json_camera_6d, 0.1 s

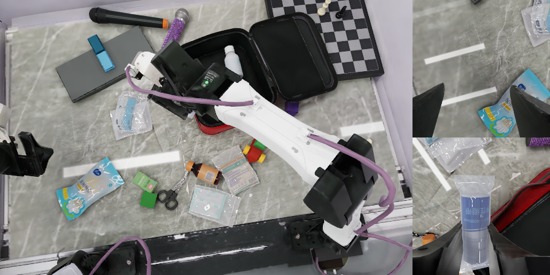R -80 -86 665, -52 -4 85, 40 -89 20, 29. L -411 23 616, 9 -52 85, 99 11 -4, 85. Camera 767, -1 -20 -98
{"right": {"position": [-0.080, -0.086, 0.665], "rotation": [-0.752, -0.450, -0.482, 0.403, -0.892, 0.204], "gripper": 0.029}, "left": {"position": [-0.411, 0.023, 0.616], "rotation": [0.075, -0.847, -0.526, 0.993, 0.112, -0.038], "gripper": 0.085}}

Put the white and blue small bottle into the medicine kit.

{"right": {"position": [-0.060, -0.115, 0.652], "rotation": [-0.671, -0.557, -0.490, 0.553, -0.816, 0.171], "gripper": 0.022}, "left": {"position": [-0.411, 0.023, 0.616], "rotation": [0.075, -0.847, -0.526, 0.993, 0.112, -0.039], "gripper": 0.085}}
